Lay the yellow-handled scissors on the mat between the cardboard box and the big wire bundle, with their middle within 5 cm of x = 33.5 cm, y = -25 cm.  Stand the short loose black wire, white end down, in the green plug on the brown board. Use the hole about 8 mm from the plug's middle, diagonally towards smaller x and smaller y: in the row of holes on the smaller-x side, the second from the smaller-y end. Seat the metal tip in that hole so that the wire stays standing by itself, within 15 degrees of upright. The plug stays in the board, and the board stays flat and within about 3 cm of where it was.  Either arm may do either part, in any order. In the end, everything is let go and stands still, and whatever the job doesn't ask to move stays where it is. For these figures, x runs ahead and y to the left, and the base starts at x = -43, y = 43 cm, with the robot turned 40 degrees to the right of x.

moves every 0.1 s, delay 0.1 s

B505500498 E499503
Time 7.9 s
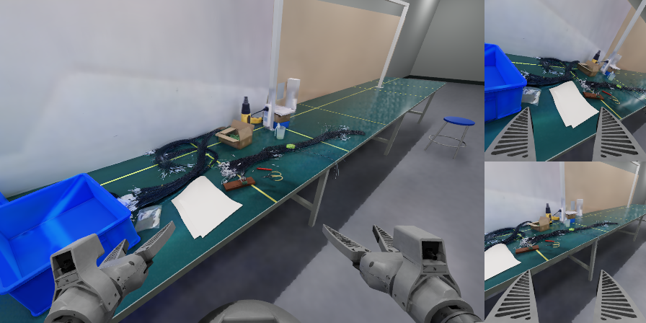C531 R567601334498537593600503501119e549559172 L439602332498538593593467515119e458558170 E500533

B510500493
B515500489
B519500488
B521500486
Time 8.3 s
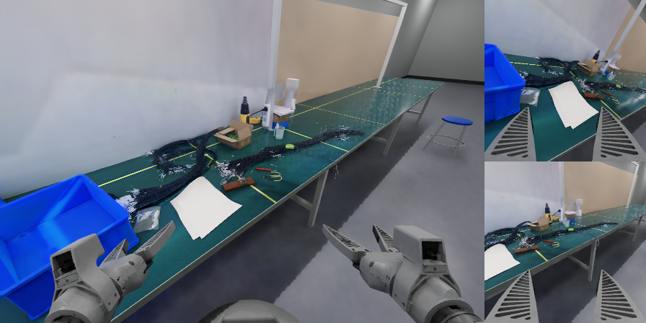C532 R567604337498537593600503501119e548562175 L439605336499538593593467515119e457561173 E500533

B522500486
B522500486
B522501486
B522501486
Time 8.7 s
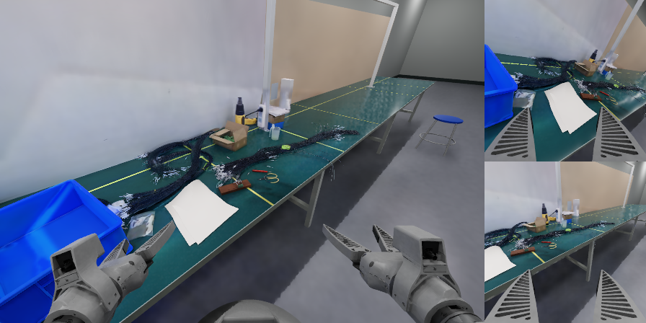C531 R568603336499537593600503500119e549560174 L441603335499537593593467514119e458559173 E500533

B522500487
B522500487
B522500487
B522500486
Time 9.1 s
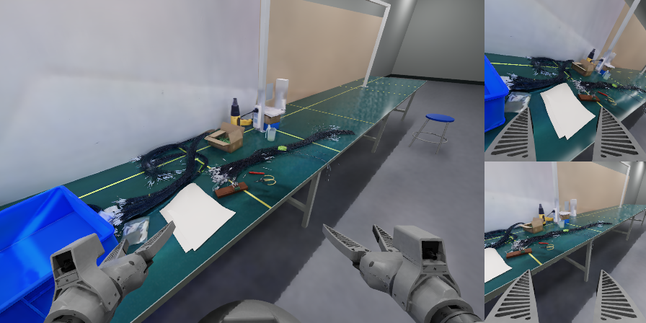C532 R567604337497537593600503502119e550561175 L439605334498538593593467515119e458560172 E500533

B522500486
B522500486
B522500486
B522500486
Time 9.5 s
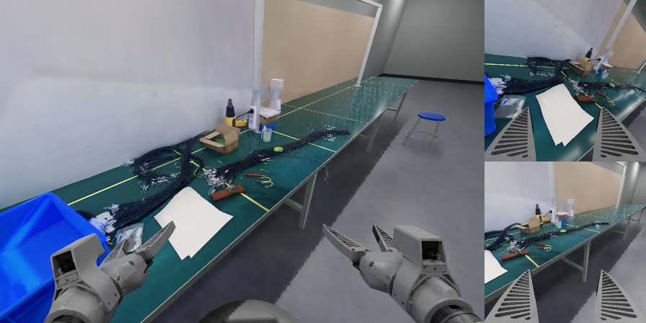C532 R564605332498537593600503501119e546562170 L437606330499538593593467515119e455561168 E500533

B522499486
B522499486
B522499487
B522499487
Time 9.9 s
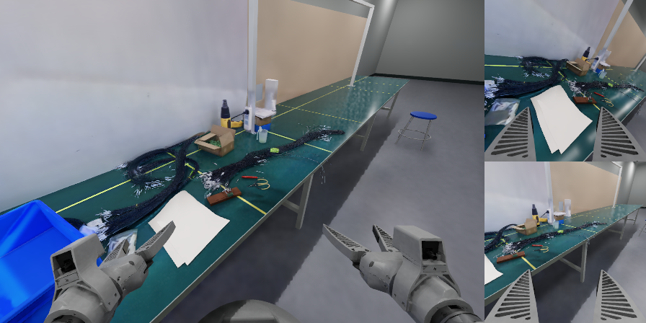C532 R567606335498537593600503501119e549563173 L440607334499538593593467515119e458562172 E500533

B523500487
B523500486
B523500486
B523500486
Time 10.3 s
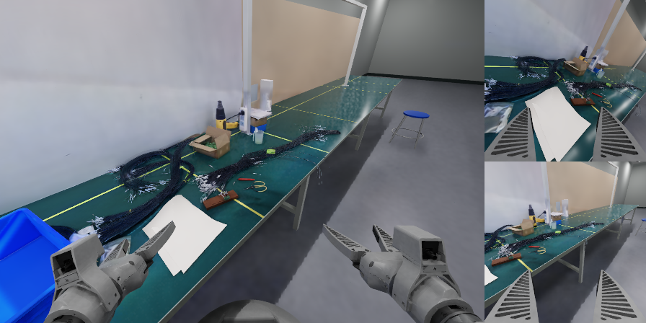C532 R565607337497537593600503502119e547564175 L437607335498538593593467515119e456563173 E500533

B522500486
B522499486
B522499486
B522499487
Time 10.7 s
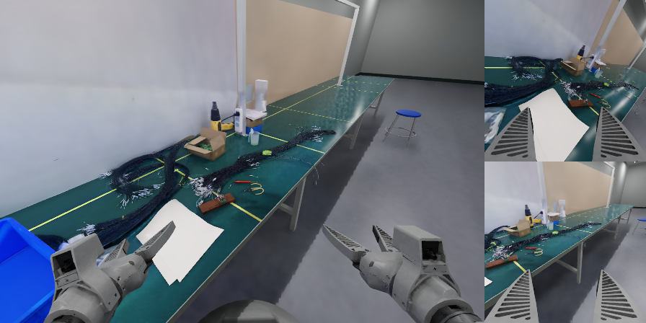C532 R567605339497537593600503502119e551562177 L440606336498538593593467516119e459561174 E500533

B522500487
B522500487
B522500486
B522500486
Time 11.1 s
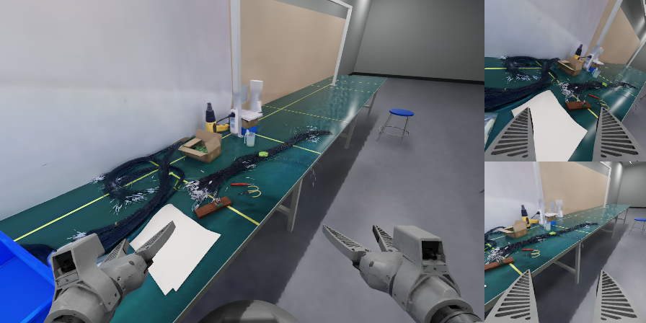C532 R567605336498537593600503501119e549562174 L439606334498538593593467515119e458561172 E500533

B523500486
B523500486
B523499486
B523499486
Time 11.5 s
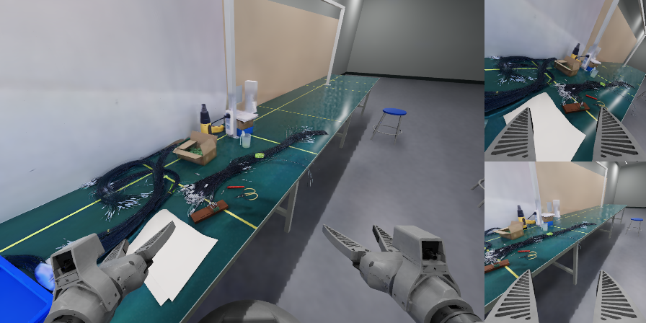C532 R568603338496537593600503503119e553561176 L440604334497538593593467517119e462560172 E500533

B522499486
B522500486
B522500487
B522500487
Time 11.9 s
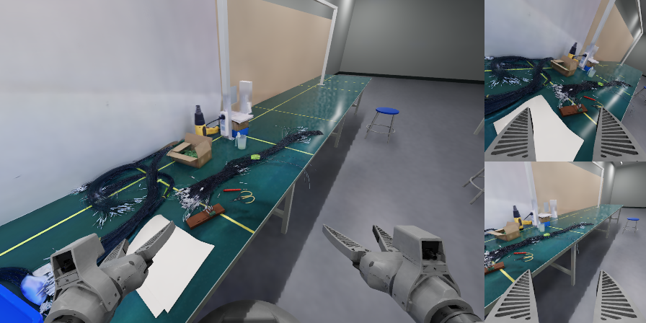C532 R567605334499537593600503500119e548563172 L439606333499538593593467514119e457562171 E500533

B522500487
B523500486
B523500486
B523500486
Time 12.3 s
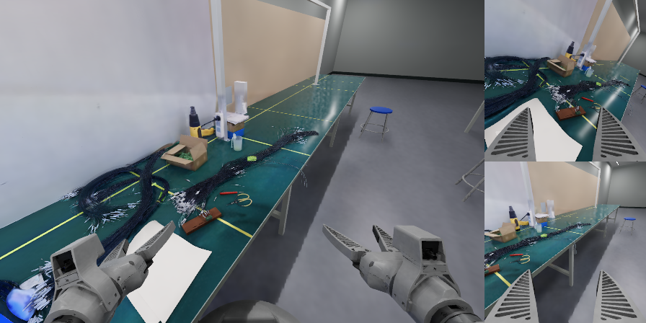C532 R568607335498537593600503501119e550564173 L440607334498538593593467515119e459563171 E500533

B522500486
B522500486
B522500486
B522500486
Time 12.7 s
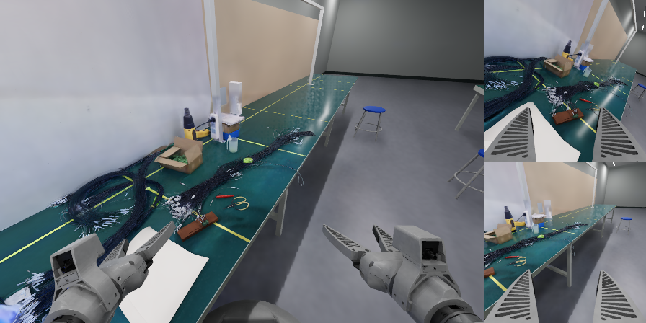C532 R568607337497537593600503502119e551564175 L440607335498538593593467516119e460563173 E500533

B522500487
B523500487
B523500487
B523500486
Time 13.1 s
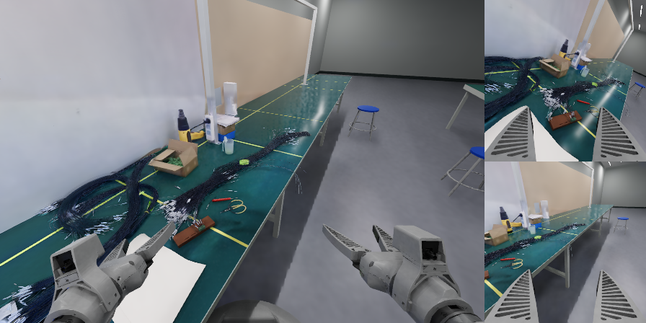C532 R569605335497537593600503502119e552562173 L442605332498538593593467516119e461561170 E500533

B523500486
B522500486
B522500486
B522500486
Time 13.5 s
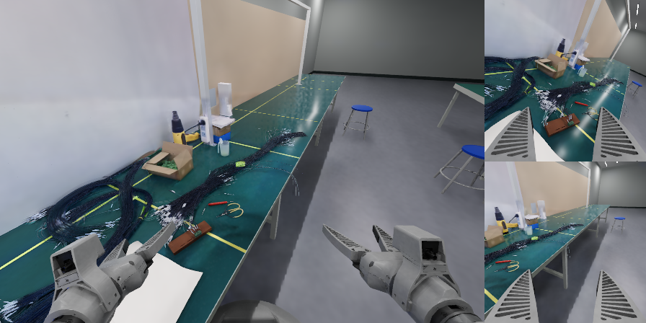C532 R568603338497537593600503502119e552561176 L441604335498538593593467516119e461560173 E500533

B522500486
B522500486
B522500486
B523500486
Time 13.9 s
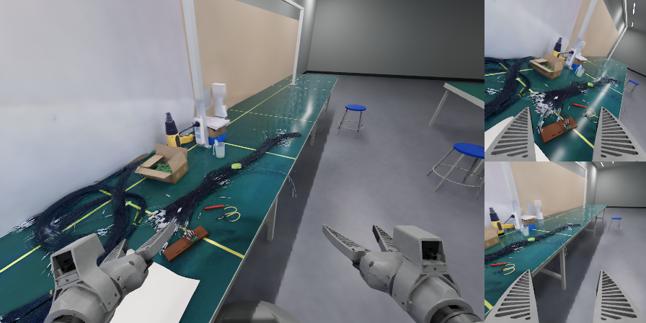C532 R572605335498537593600503501119e554563173 L444606333498538593593467515119e463562171 E500533

B523500487
B523500487
B523500487
B522500486
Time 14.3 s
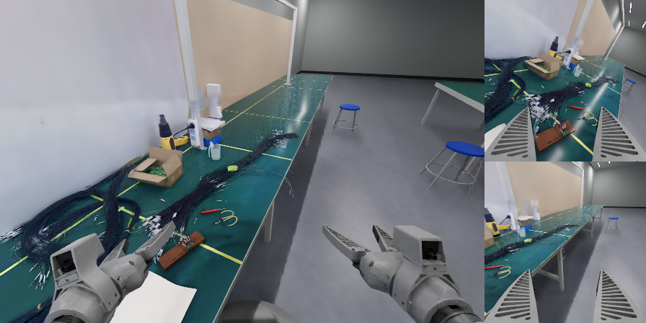C532 R563604337499537593600503500119e544561175 L435605336499538593593467514119e453560174 E500533

B522500486
B522500486
B522500486
B522500486
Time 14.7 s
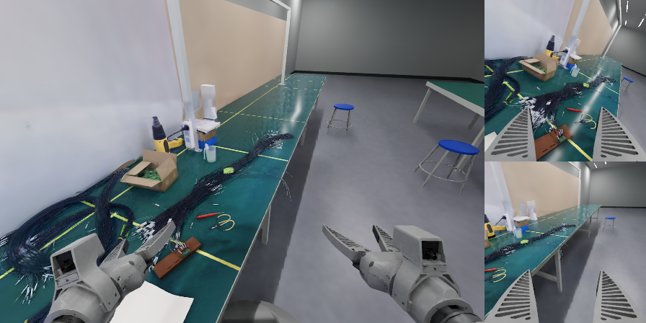C532 R567604337498537593600503501119e549562175 L439605336499538593593467515119e458561173 E500533

B523500486
B523501486
B523501486
B523501487
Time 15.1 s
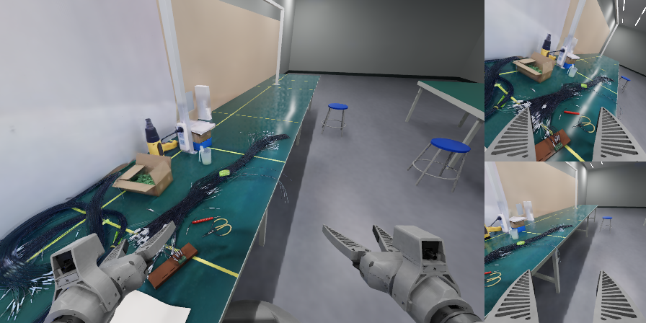C532 R568604336498537593600503501119e550562174 L440605335499538593593467515119e459561173 E500533

B522500487
B522500487
B522500486
B522500486
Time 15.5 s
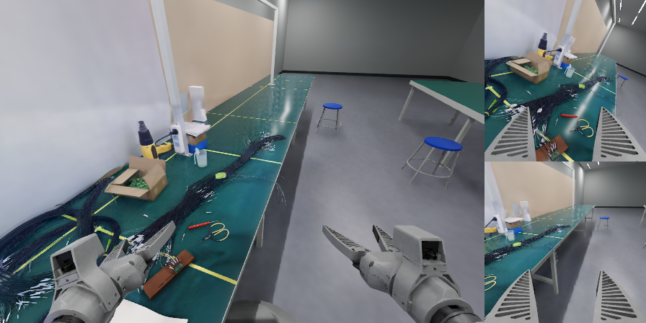C531 R568600336497537593600503502119e551557174 L440601333498538593593467516119e460556171 E500533

B522501486
B522501486
B523501486
B523500486
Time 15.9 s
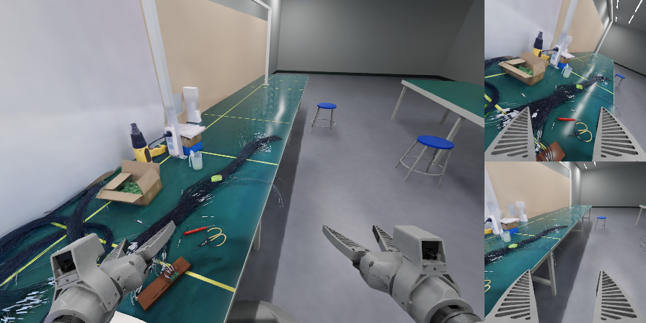C532 R567605336498537593600503501119e549562174 L440606335499538593593467515119e458561173 E500533

B523500486
B523500487
B522500487
B522501487
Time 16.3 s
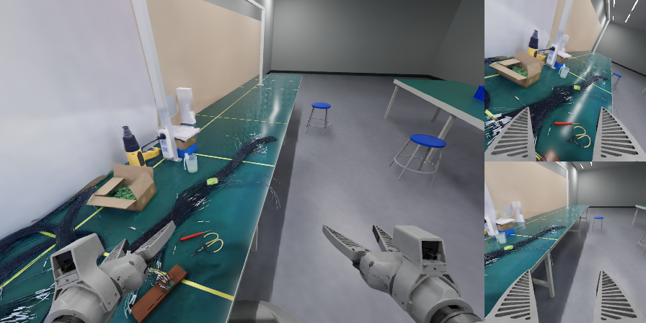C532 R568604335498537593600503501119e550561173 L440605334499538593593467515119e458560171 E500533

B522501486
B522501486
B522501486
B523500486
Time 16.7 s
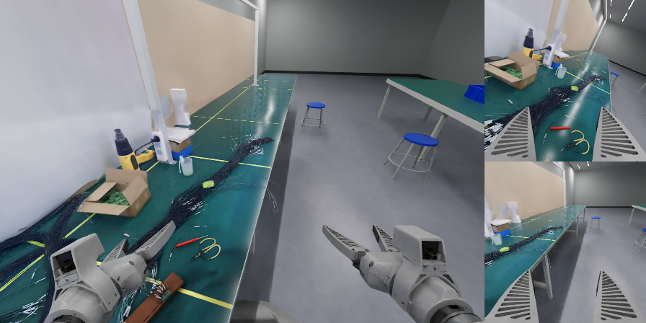C532 R569605338498537593600503501119e551563176 L441606336498538593593467515119e460562174 E500533

B523500486
B523500486
B523501487
B522501486
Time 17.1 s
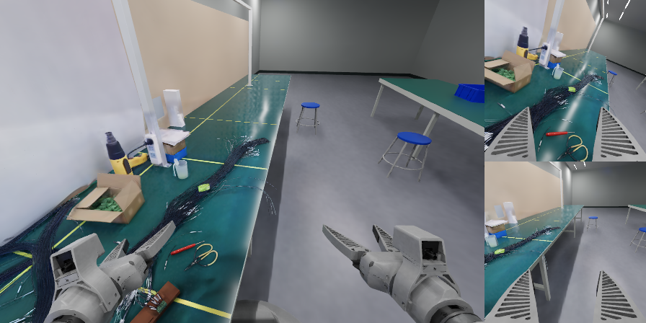C532 R567604335498537593600503501119e548561173 L439605334499538593593467515119e457560172 E500533

B522501486
B517501490
B512500494
B508500498
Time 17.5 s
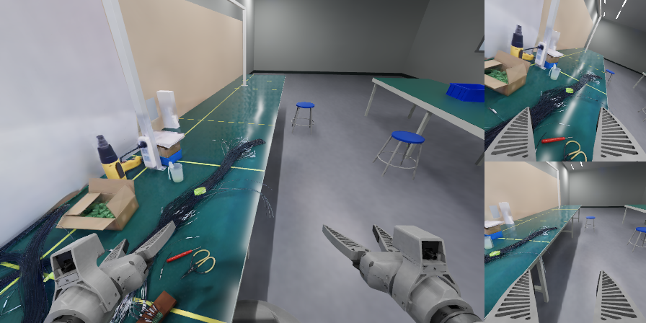C532 R571607336497537593600503502119e554564174 L443607333498538593593467516119e463563171 E500533

hold
hold
hold
hold
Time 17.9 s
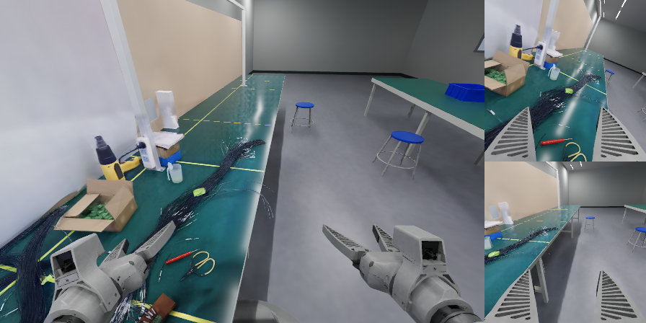C532 R567608334499537593600503500119e548566172 L440609334499538593593467514119e456566172 E500533

hold
L509508509500503501500
L517516518499506501500
L522520524499507501500e464534519
L513511516500505502500e465520512
L516510516500506503491
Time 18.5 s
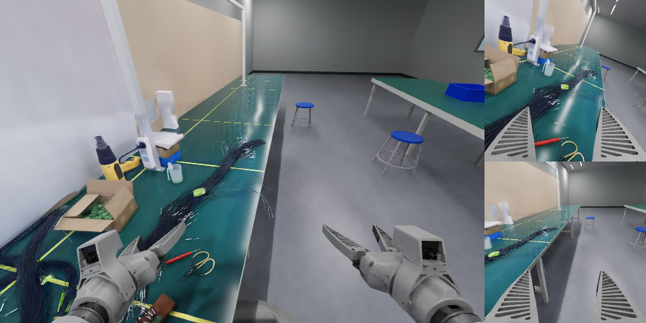C532 R567608334499537593600503500119e548566172 L445615340505539592594468508119e449574177 E500533

L519513520499507503491
L524517524498509503500e475531529
L515509516499505502500e480519520
L516508516499506502494
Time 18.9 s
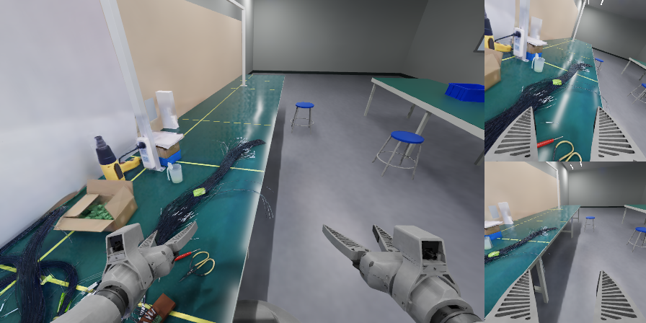C532 R567608334499537593600503500119e548566172 L452621347511541590596472500109e439583185 E500533

L521513520498508504494
L525515525498510505500
L515508517499506503500
L515508516499506504494
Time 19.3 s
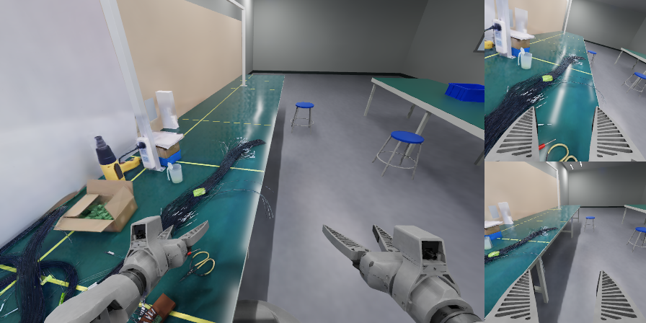C532 R567608334499537593600503500119e548566172 L459626354518544588597477492103e433592196 E500533

L522513519497509505494
L523515523497510506500
L523513525497511507494
L524514525496512509494
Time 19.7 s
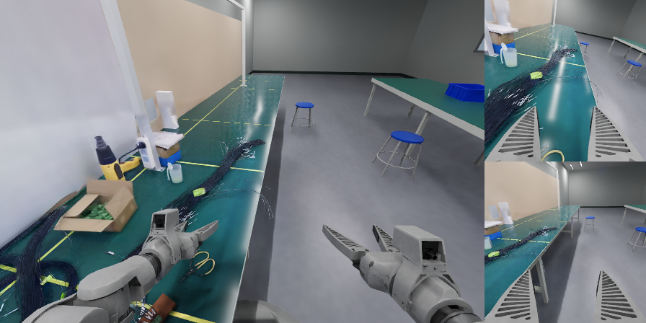C532 R567608334499537593600503500119e548566172 L468632361525550583597482481095e427598210 E500533

L518510521497510508500
L518509521497511508495
L521513521495513510495
L518511521494514511491
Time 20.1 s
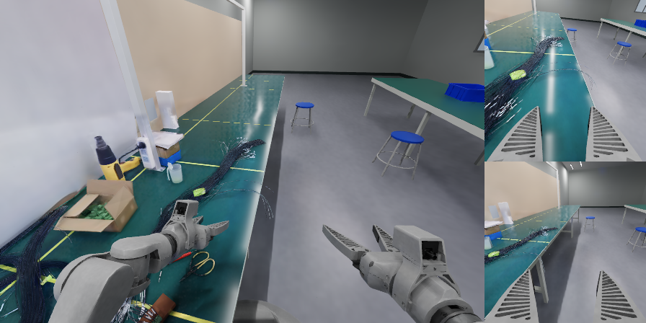C532 R567608334499537593600503500119e548566172 L477638368532558575594491466086e421602230 E500533

L514507520494514511494
L510504515493513511490
L506502511492513512493
L501499505491512512490
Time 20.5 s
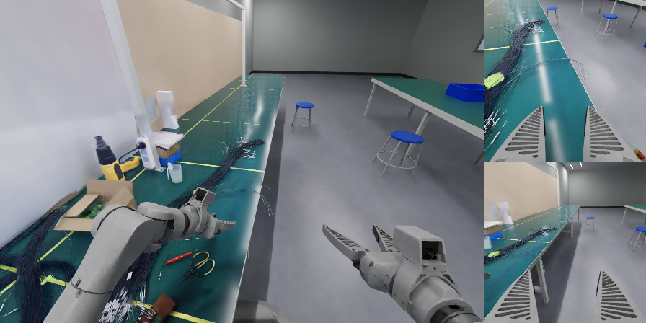C532 R567608334499537593600503500119e548566172 L485643373537570561586499449073e413598255 E500533

L490499503490512514494e445420580
L480498497487512516489e453409581
L470494495485511517492e464402579
L460490492484508518488e476401570
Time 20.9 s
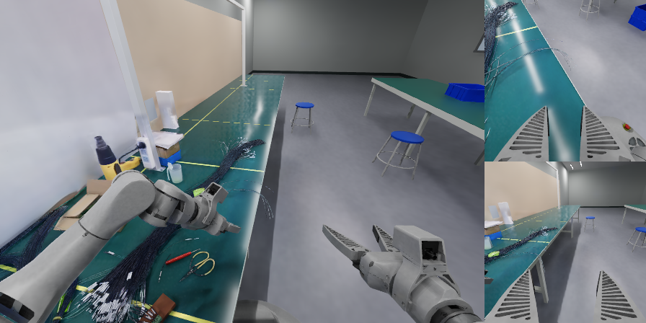C532 R567608334499537593600503500119e548566172 L490646368538581544576500435058e400579278 E500533

L455486493485505518493e487406560
L456483492487504517490e496415547
L461481494490503515494e504427536
L470482495493503512492
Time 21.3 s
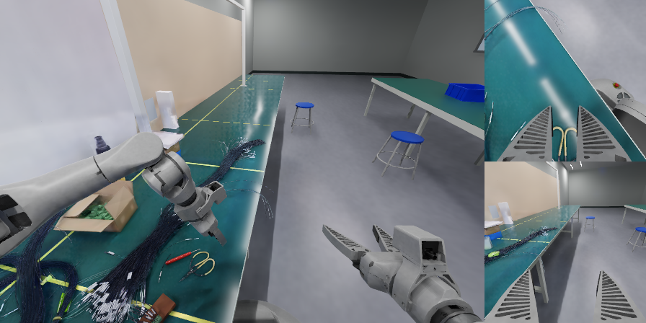C532 R567608334499537593600503500119e548566172 L478647356521596519568499427043e397549299 E500533

L477486494494503509495
L482491492495503508500
L492492498498502504500
L494493499499502503500
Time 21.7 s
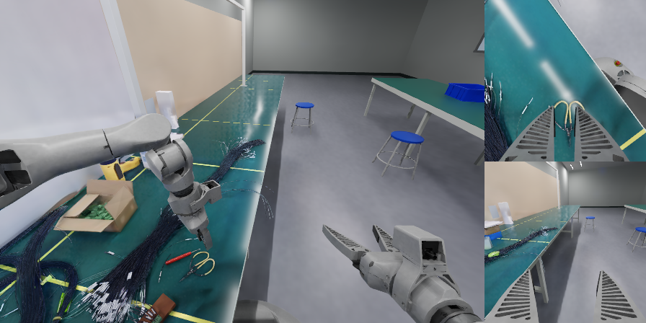C532 R567608334499537593600503500119e548566172 L469644351510599509565500424036e400533307 E500533

L492498492497502504500e507480507
L493497492496502504500e508479508
L497494499498501502500
L498496498499501502500
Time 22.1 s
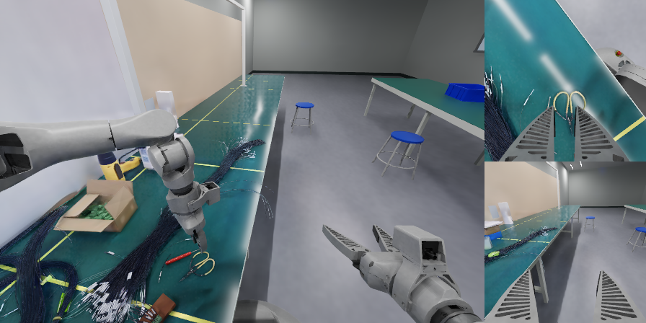C532 R567608334499537593600503500119e548566172 L465644348504600504563501423036e403527309 E500533

L496500494498501502500
L496500496498501502500e506484504
L496499496498501502500e507481504
L500495503
